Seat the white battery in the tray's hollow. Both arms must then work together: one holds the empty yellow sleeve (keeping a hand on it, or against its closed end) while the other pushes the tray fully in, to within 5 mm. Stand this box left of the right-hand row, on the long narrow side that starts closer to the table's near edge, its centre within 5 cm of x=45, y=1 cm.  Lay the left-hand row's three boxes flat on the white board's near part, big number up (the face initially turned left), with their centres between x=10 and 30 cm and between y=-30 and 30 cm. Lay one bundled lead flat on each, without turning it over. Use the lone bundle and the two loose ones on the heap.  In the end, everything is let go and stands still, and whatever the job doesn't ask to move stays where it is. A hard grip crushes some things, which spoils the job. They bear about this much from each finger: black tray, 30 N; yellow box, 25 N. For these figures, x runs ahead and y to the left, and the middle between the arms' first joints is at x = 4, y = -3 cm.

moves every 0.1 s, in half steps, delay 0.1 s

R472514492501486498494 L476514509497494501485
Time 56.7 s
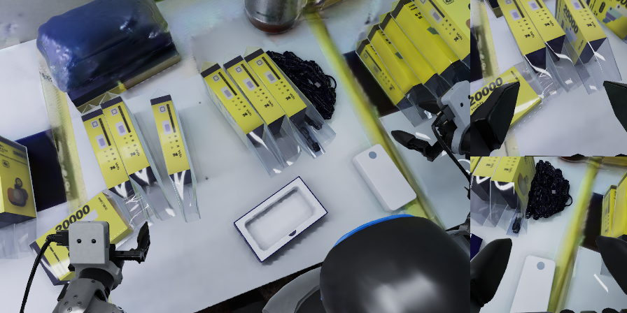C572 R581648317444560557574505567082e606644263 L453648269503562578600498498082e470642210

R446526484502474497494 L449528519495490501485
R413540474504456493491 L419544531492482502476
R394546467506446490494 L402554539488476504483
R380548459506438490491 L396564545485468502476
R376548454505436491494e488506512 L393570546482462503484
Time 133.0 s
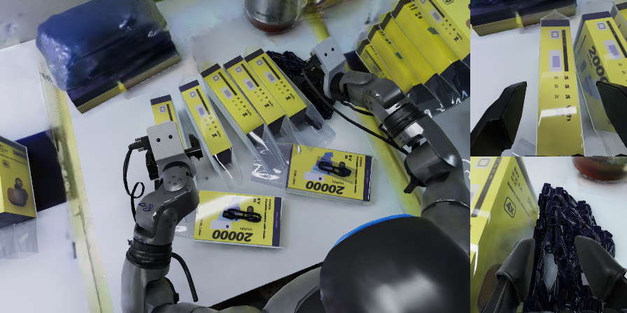C572 R539673356443560556575510566039e583635294 L470659311476560576596503528068e467642239

R496490502
R497494501
hold
hold
hold
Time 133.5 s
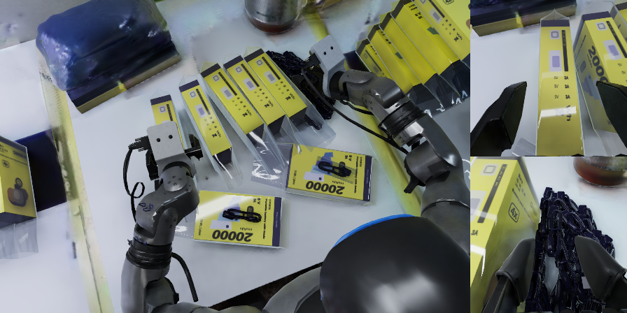C572 R538672356442559557574509566039e582635294 L470659312476560576596503528068e467642240

hold
R495518509 L491514518497498498500
R486536515 L483528536490496497500
R488544521 L477544542488494497500
R490546517 L477554535487494499500
R498538515 L480550525491496499500
R497534510 L485542521495498501500
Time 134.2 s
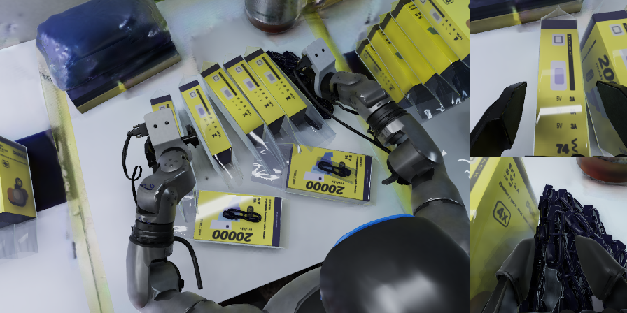C572 R535679359442558557574510566039e576636295 L468665319476564573595501530068e469641246

R500524504 L491528511496498502491
R500514500 L496516507499500502491
R501508498498498499491 L499506502499500502482
R497504498498496499491 L499502502500500500482
R499506497498498499482 L500502500500500500482
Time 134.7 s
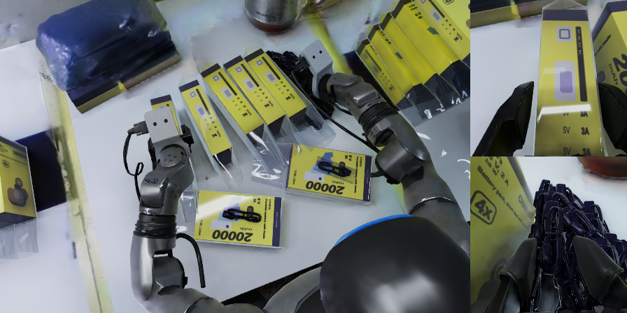C572 R535682360442558557575510566034e571636296 L466669321475565572595502531050e470641248

R496504495500498500482 L500502500500500500482
R496504495500498500484 L497502501499500502482
R499504497498500499486 L497502498499498502482
R503504499498500499491 L497502498499498502491
R503502499498500499491 L497502498499498502491
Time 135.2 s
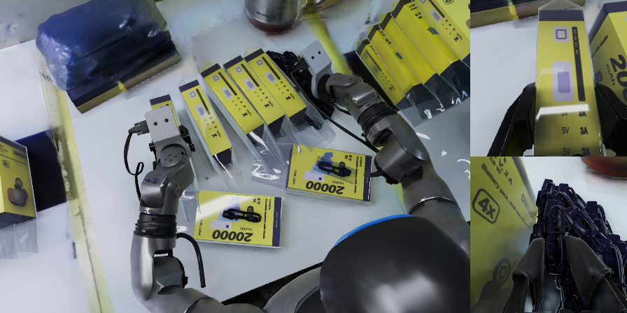C572 R534682360441558556574509567021e571636296 L467669321476565572595501530042e470641248

R503502499500500500491 L497500498499500502491
L497498498
R502496501 L497464498
R502492501 L497432498
R504472498 L497402493499510509490
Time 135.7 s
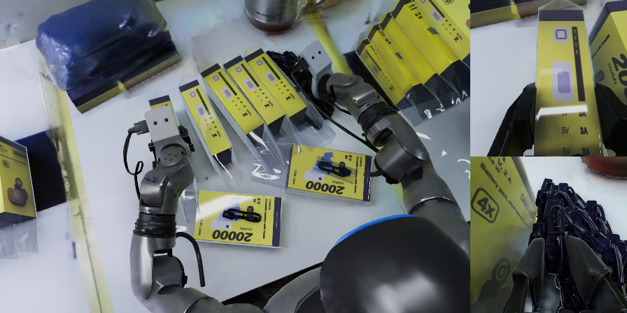C572 R534682360442559556574509567021e572635296 L466668320474567570595504531041e469640248

R505454499500498500490 L501380498505520515490
R506430485499492502490 L495410485503536530490
R504420470496486502490 L490450473500546542490
R501412447496478502490 L488482462501552552490
R491418425493472503490 L491496460504556556490
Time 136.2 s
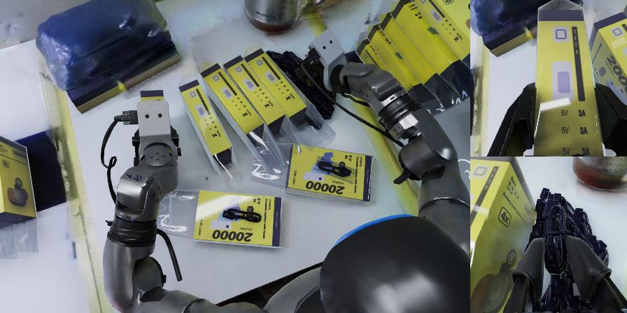C572 R538671357441561553571508570021e581632296 L462654315475565572596525511042e463631244

R479432403493464503490 L499500460509558555490
R466440393493460503490 L502498462517560554490
R455454389496460502490 L506494459521556547490
R454464391501464503490 L510492457523554544490
R452474390505466503490 L510480460526550539490
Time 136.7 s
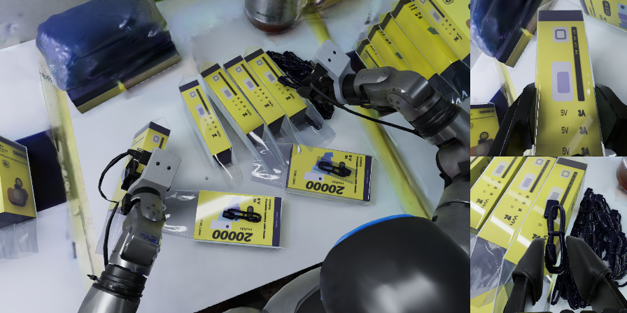C572 R535659337431564533551510585021e592627293 L458662300481558580577559476041e458622225

R453478392510468503490 L511482458526548534490
R450484396511468504490 L510480452526546530490e508442467
R451488399513472505490 L507480449529544526490
R457492409512476507490 L503472441527544521490
R461494416511478509490 L500470437526544515490
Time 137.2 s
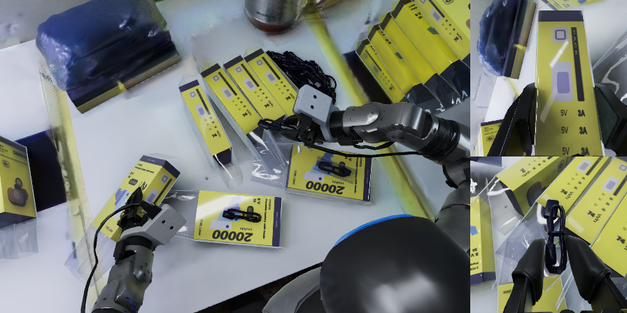C572 R525658314424562519529505596021e595628290 L458665284497547588551576460042e460610216

R470494438509482508490 L497476424517544503490
R474496450508486507490 L493486410508540498490
R485496475504494505490 L486492403501538494490
R493496489 L483498399499536495490
R497496501 L485514416503528499490
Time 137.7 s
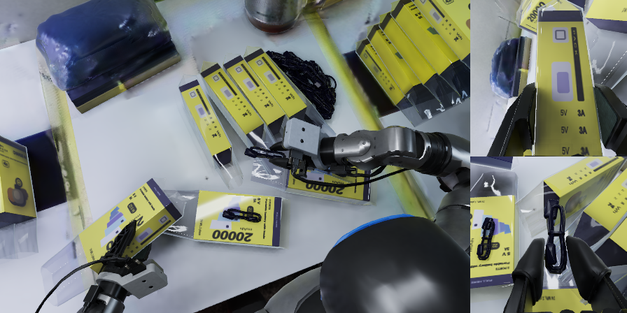C572 R520658303421559514517500599021e594632290 L458662267526539589535582454042e460607217

R497496501 L490528431504520505490
R497496501 L494538455513512510490
R499496502 L494544466515506514490
R499496502 L496544476515502514490
R499496502 L493540484515500514490
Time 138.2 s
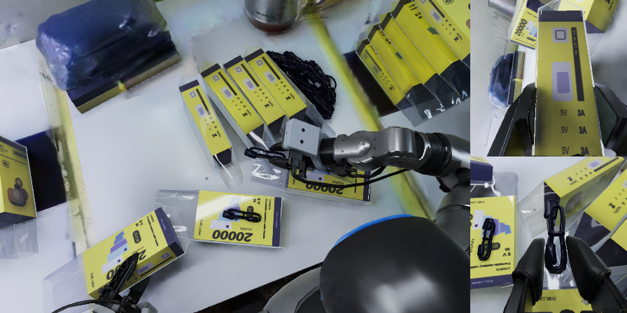C572 R519658303420559514517500599021e594632290 L458670255537533587527586457042e461620210

R499496502 L490528489512498512490
L489520491507498509490
L489508491503498507540
L491502495501496503540
L492504493496496502530
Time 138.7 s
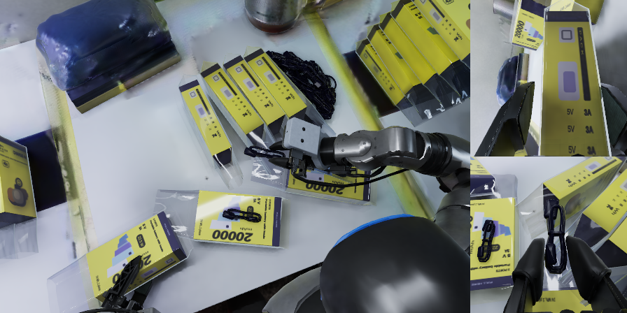C572 R519657303420558514518500598021e594632290 L458675254536527589522591464062e463627209

L493504491497496501510
L492502493
L495502492
L495504492
L496502495
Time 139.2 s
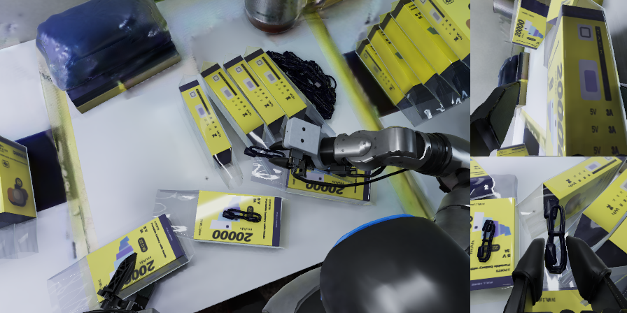C572 R519657303420558514518500598021e594632290 L457675254535527590521591464082e463627209

hold
hold
L502500497
L504498493
L515498479
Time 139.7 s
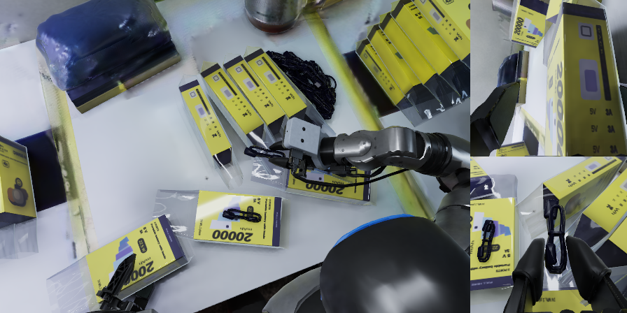C572 R519657303420558514518500598021e594632290 L457675253534528590521591464082e463627209

L523496469
L528496465
L528496468
L520496482
L513500494
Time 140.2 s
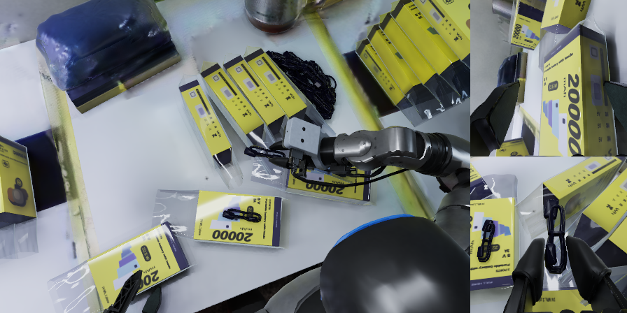C572 R519657303420558514518500598021e594632290 L461675246533528590522591464082e464623205

L507500500
L507502497
L505504496
L505504496
L504504498
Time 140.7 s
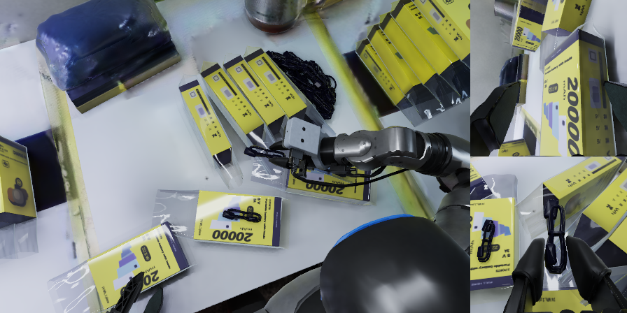C572 R519657303420558514518500598021e594632290 L462674246534527590521591465082e464623204

L504504498
L503502499
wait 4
R474496477493494500490 L493478500493496496500
R450492456487490502490 L484456500487490490500
R420492427482484499490 L454432510489474487500
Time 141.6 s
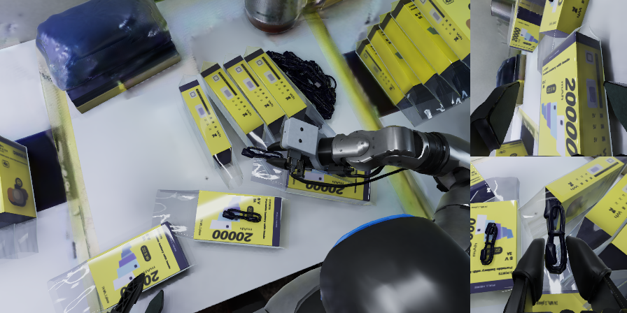C572 R516656301419557512516502599021e590633291 L461673244534531589522589461082e464620205

R410496413482482494490 L434422521498460485500
R400506405486484489490 L414422528504448486500
R399512404490488485490 L404426529508442486500
R398524409501492482490 L399434526511440490500
R397530411509494482490 L400440519510442492500
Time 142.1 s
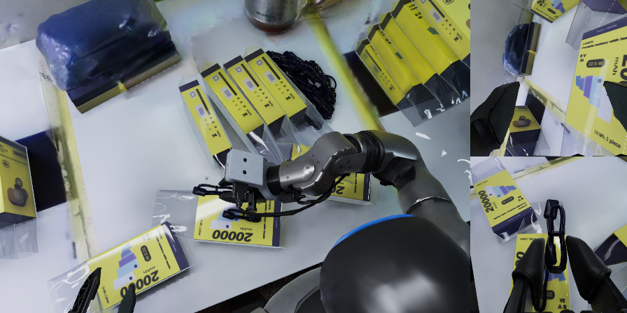C572 R494654282419559497504512599021e565636295 L447658248510532594543584467082e461608212

R399542416514496488490 L410450514508450495500
R398550421517496494490 L421458511507456497500
R405558429516494505490 L435466508505464499500
R410560432514490511490 L446472505506470501500
R428560452512490512490 L462482501504480500500
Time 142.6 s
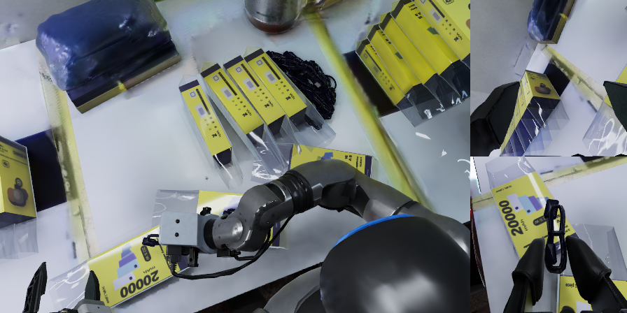C572 R471663262422563495498506600021e540636284 L432649251481528594555582486082e460605218

R443562466510492511490 L476488497503488502500
R463554480508494507490 L486492496501494503500
R477548488506496506490 L491496495
R487530490505496503490 L493498496
R493518491503496502490 L493498496
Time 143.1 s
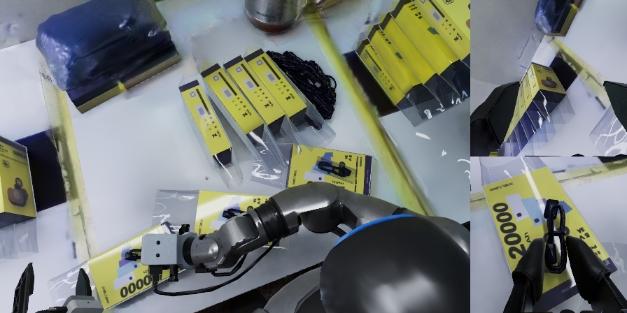C572 R462675258420559496496501600021e535638276 L429648251475528593556582491082e460605219

R497506486503494502520 L493498496
R499500486501494503520 L493500496
R498498485501494503513 L498500496
R499496483
R499496486
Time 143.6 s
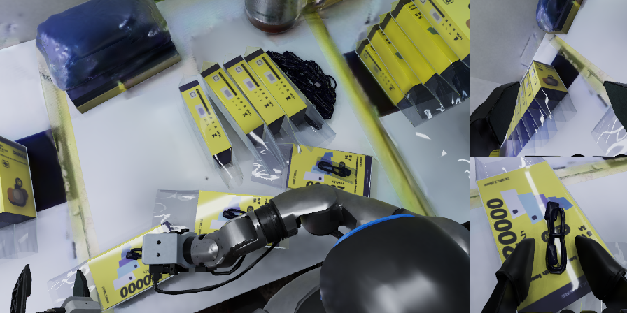C572 R461677258419559496496501600039e535639275 L428647251474527593555583491082e460605218

R499498486
R500498488
R501490494
R502480497
R516458500
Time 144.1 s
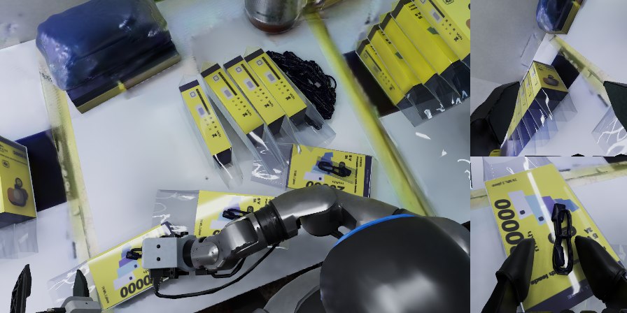C572 R461676256419558494493500600039e535639275 L428647251474527593555583491082e460605219

R527444505
R549438504
R561440499
R564452499
R560460496
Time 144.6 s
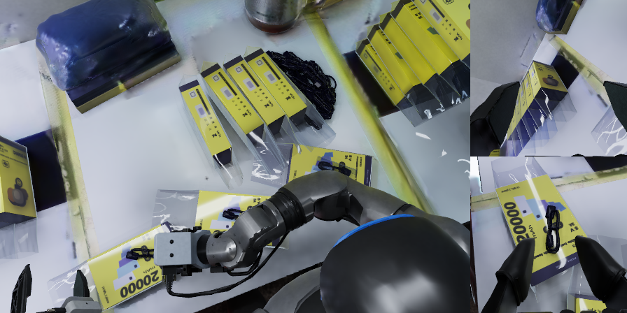C572 R469666258419558496494499600039e539639281 L428647251474528593555583491082e460605219

R537474497
R517486499
R504494500
R501498503
hold
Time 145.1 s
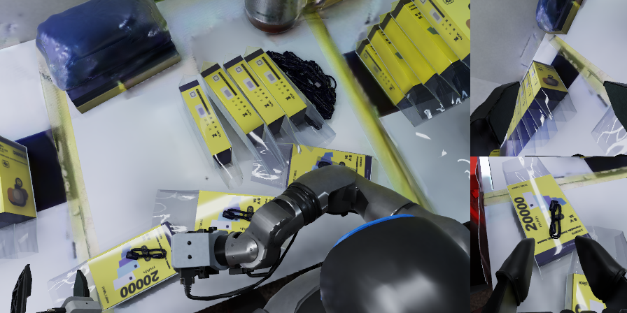C572 R475662257419558494492499600039e543640284 L428647251474528593555583491082e460605219

R500500504
hold
hold
hold
hold
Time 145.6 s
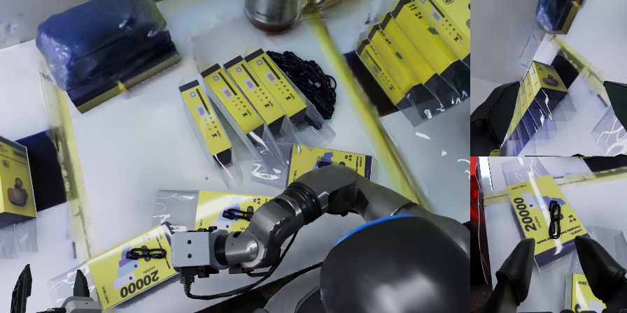C572 R475662257419558494493500600039e543640284 L428647251474528593555583491082e460605219

hold
hold
hold
hold
hold
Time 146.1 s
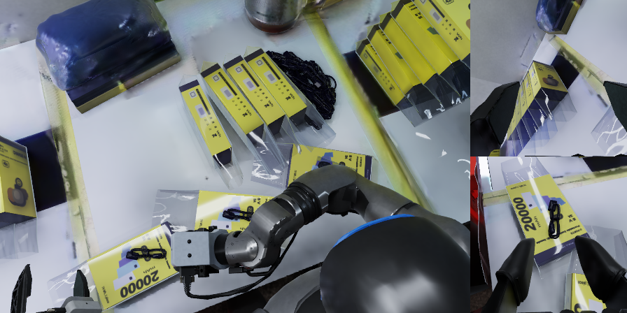C572 R475662257419558494493500600039e543640284 L428647251474528593555583491082e460605219

hold
hold
hold
hold
hold
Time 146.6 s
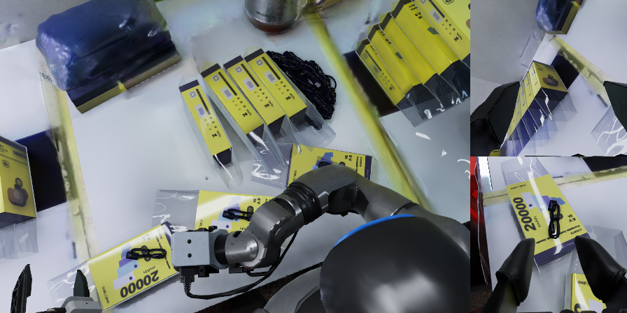C572 R475662257419558494493500600039e543640284 L428647251474528593555583491082e460605219

done
